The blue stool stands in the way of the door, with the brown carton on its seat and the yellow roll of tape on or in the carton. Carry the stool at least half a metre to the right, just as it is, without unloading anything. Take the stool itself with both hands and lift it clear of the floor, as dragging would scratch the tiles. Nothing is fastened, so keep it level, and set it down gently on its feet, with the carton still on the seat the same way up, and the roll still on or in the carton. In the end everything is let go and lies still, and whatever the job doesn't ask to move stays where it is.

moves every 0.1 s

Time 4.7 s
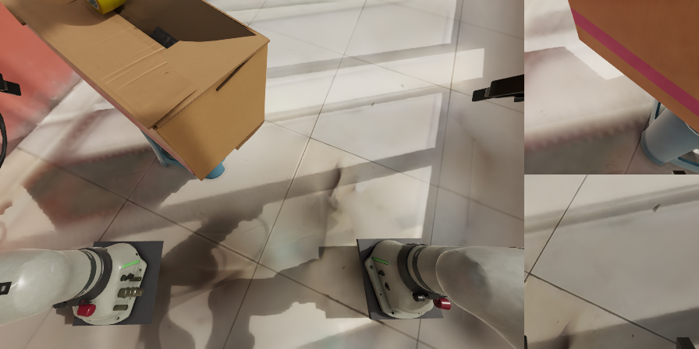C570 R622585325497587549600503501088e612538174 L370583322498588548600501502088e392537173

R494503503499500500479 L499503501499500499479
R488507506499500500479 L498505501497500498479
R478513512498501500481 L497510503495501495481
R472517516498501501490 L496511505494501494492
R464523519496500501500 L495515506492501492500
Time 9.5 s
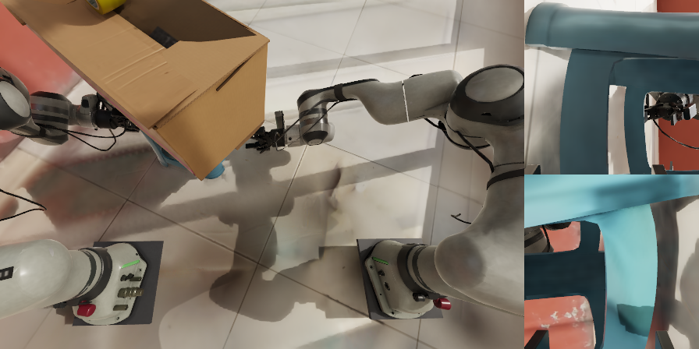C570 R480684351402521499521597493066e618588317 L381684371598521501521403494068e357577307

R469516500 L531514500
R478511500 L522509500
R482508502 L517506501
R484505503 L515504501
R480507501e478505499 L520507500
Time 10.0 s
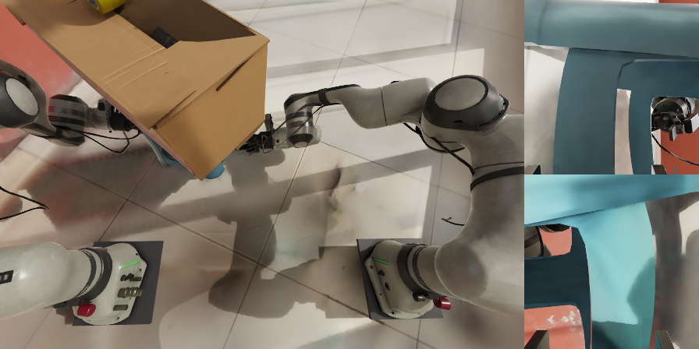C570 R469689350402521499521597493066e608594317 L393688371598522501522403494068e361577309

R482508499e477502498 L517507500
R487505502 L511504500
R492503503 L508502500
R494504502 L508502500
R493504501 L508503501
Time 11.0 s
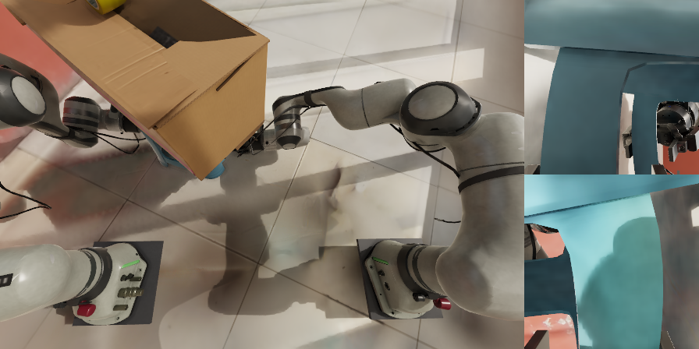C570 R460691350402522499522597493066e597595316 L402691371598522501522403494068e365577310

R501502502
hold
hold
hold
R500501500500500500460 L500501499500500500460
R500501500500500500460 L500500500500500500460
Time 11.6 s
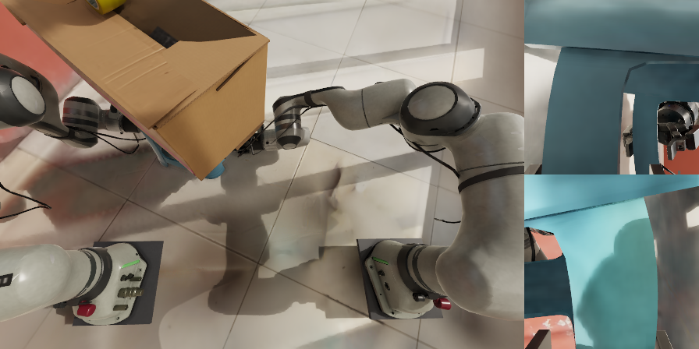C570 R460691351402522499522597493064e597595316 L401691371598522502522403494066e365576310

R500500500501500500460 L500500500500500500460
R500500500501500500460 L500500500500500500460
R500500500500500500460 L500500500500500500460
R501501500500500499460e495493499 L500501500500500500460
R501501500500500499460e494492499 L500501500500500500460
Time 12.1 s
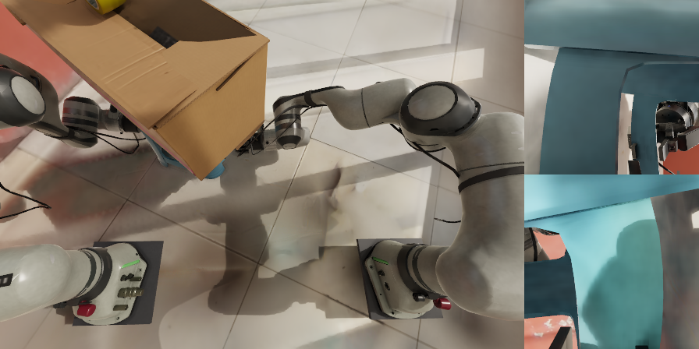C570 R460691351402521499521598493040e597595316 L401690371598522502522403494040e365576310

R501501499500500499460 L500501500500500500460
R501499500 L500499500
R501498500 L500498500
R501494500 L500494500
R501491500 L500491500
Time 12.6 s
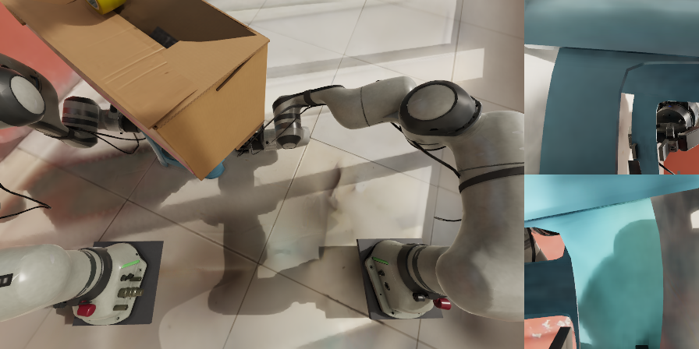C570 R460691351403522499522597493040e596593316 L401690371598522502522403494040e365576310

R501486500 L500486500
R500482500 L500482501
R500481500 L499481500
R500482499 L499482500
R500484499 L499484500
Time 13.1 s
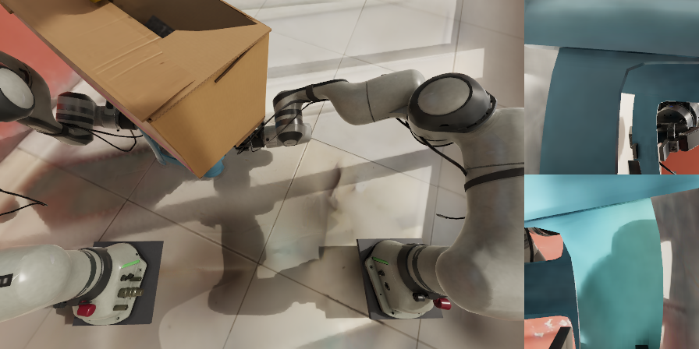C570 R461685351403523499523597493040e597589316 L402684371597522502522403494040e365571308

R500484500 L499485500
R500487500 L499487500
R500489500 L499489500
R500492500 L499493500
R500494500 L499494500
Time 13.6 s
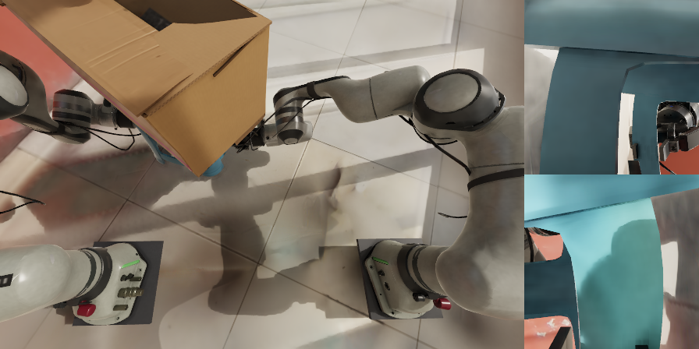C570 R461682351403523499523597493040e598587316 L402682371597522502522403494040e366568308

R500494500 L499494501
R500494500 L499494501
R500495500 L499495501
R500496500 L499496500
L499498500
hold
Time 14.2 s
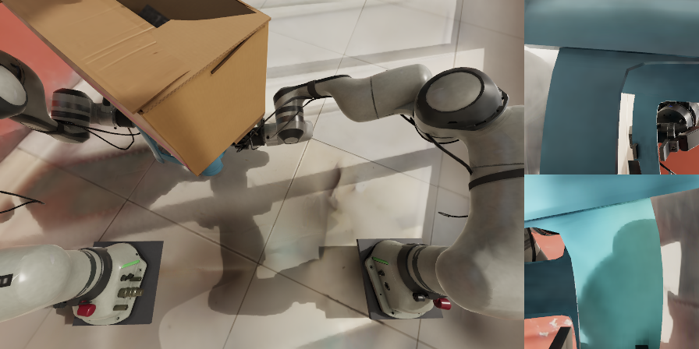C570 R460681351403522499522597493040e598586316 L402681371598522502522403494040e366568308

hold
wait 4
R502501500 L501500500
R503501500 L503500500
R508501500 L507500500
R511501500 L511500500
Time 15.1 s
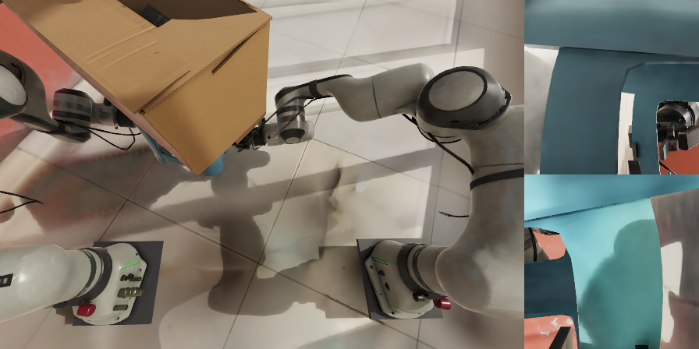C570 R462681351402522499522597493040e600585316 L403681371598522501522403494040e366568308

R515501500 L515499500
R517501500 L517499500
R521501499 L521499500
R524501499 L524500499
R528501499 L528500499
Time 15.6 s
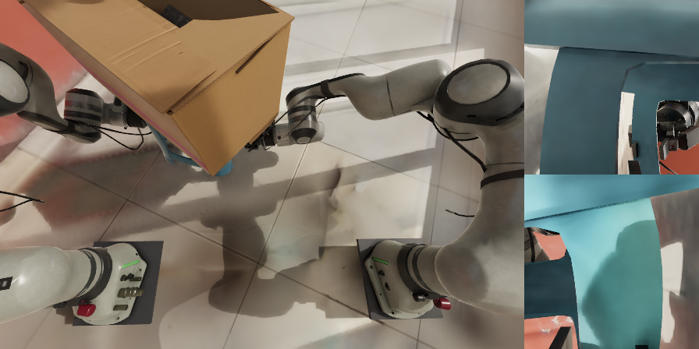C570 R473681350402522500522597493040e607582316 L414681371598522501522403494040e370565308

R530501499 L530500500
R533501499 L533499500
R535501499 L535499500
R522501499 L522499499
R522501499 L522500499
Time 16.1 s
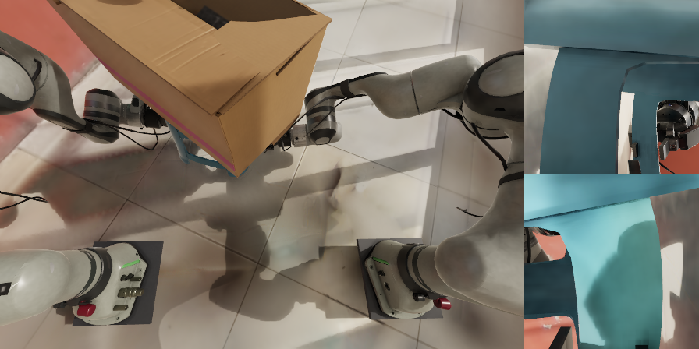C570 R488681350402521500521597493040e618577315 L429680370598522501522403494040e376563308

R526501499 L526500499
R529500499 L529500499
R532500499e515487495 L532499500
R530501499e512488495 L530499499
R532501499 L532500499
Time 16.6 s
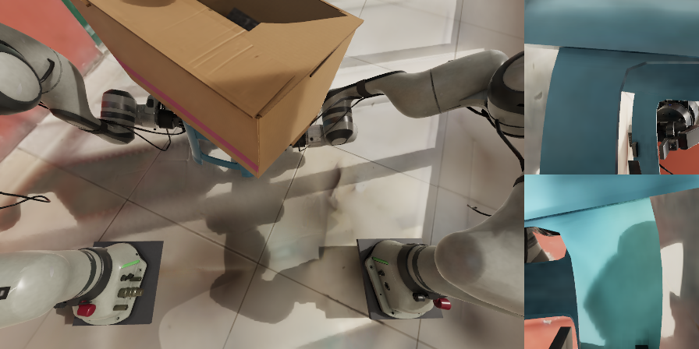C570 R503680349402522500522597493040e625571313 L444680370598522501522403494040e381562308

R534501499 L534500500
R534501499 L534500500
R535501499 L535500499
R521500499 L521500500
R521500499 L521500500
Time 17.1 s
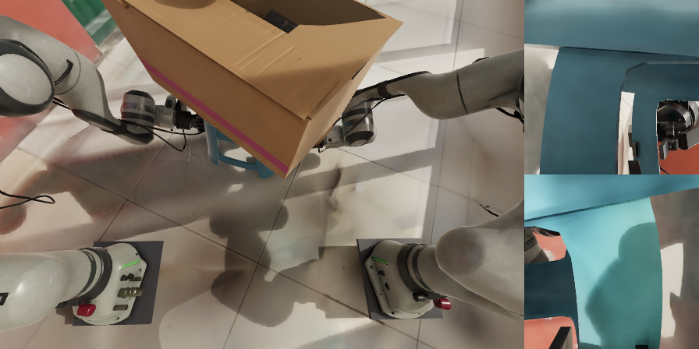C570 R519680349402521500521597493040e634567309 L460680369598522501522403494040e388562308

R526501499 L526500500
R538501499 L538500500
R526501499 L526500500
R521501500 L521501501
R523501500 L523501500
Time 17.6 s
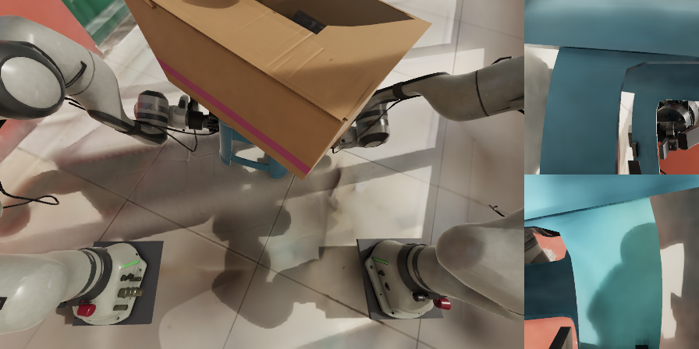C570 R532680348402521500521597493040e640564306 L473680369598522501522403494040e393562308

R536501500 L536501500
R526502499 L527501500
R522502499 L522501500
R524501500 L524501500
R537501500 L537501500
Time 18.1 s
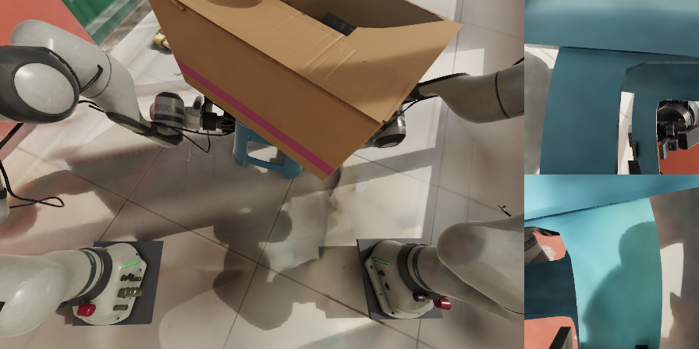C570 R548680348402522500522597493040e645561303 L488680368598522501522403493040e398564308

R527501500 L527500501
R522502499 L522501501
R523502500 L524502500
R534501500 L534502500
R539501500e507495493 L539500500
